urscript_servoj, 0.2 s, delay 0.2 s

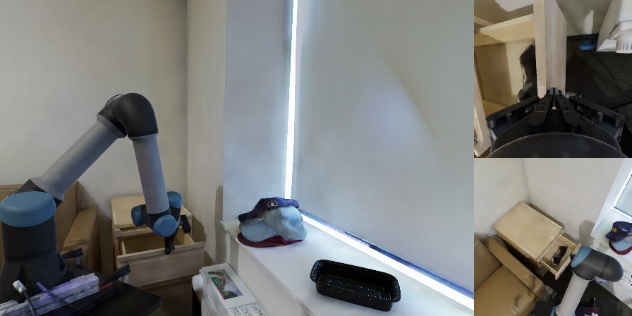R joints -205 -46 125 -175 -69 13, 536 2 -71, 23 30 -93, -55 -74 -38, 1. Camera -382 -807 506, 88 45 -13, 46 -89 2
servoj([-3.5717, -0.7980, 2.1900, -3.0495, -1.1965, 0.2288])
rq_move(251)

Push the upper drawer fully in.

servoj([-3.5397, -0.7527, 2.1460, -3.0790, -1.1176, 0.2683])
rq_move(255)
